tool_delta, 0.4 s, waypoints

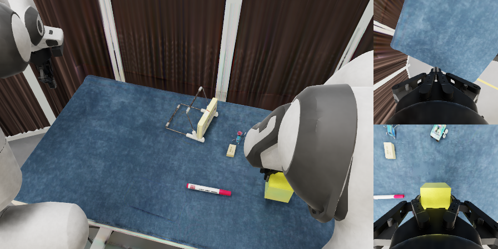R 281 779 458, 2 100 -1, 97 -2 -24, 68. L -460 668 770, -1 100 0, 22 1 -98, 1. Camera 872, 0 75 66, 100 0 0

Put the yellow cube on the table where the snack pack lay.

R493494535502501501460 L500501500499501500499
